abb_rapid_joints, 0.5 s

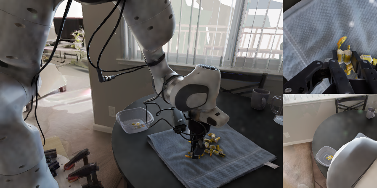R joints -30 27 13 -126 -10 152 29, 536 -157 36, 0 0 -100, 62 79 0, 30. Camera 48 -503 531, 52 75 -41, 83 -56 2
MoveAbsJ [-29.8,26.9,12.8,-125.6,-9.8,152.3,29.2], vmax, fine, tool0;
g_MoveTo 29.7;

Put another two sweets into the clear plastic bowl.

MoveAbsJ [-20.4,11.0,18.8,-138.2,-5.6,149.0,49.0], vmax, fine, tool0;
g_MoveTo 0.4;
